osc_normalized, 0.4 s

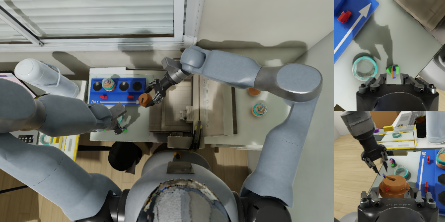R 385 150 162, -39 70 -60, 92 28 -27, 64. L 271 286 58, 0 1 -100, -78 -62 0, 30. Camera 145 9 1002, 22 5 -97, 1 -100 -5

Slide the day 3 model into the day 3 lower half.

[0.000, 0.000, 0.000, 0.000, 0.000, 0.000, 0.55, -0.002, 0.000, -0.092, -0.001, 0.008, 0.007, 0.47]
